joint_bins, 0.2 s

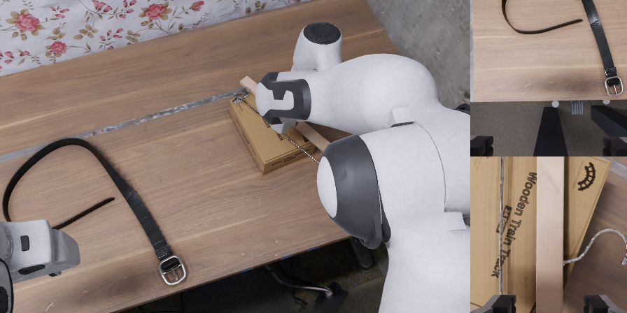R joints -6 26 -5 -118 3 144 5, 580 -364 124, 0 0 -100, 44 -90 0, 48. L joints -1 -38 -1 -158 0 120 46, 331 242 321, 0 0 -100, -4 -100 0, 78. Camera 85 -28 1042, 43 -14 -89, -32 -95 0

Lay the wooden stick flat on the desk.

127 131 129 129 129 130 129 156 128 128 128 128 128 128 128 255
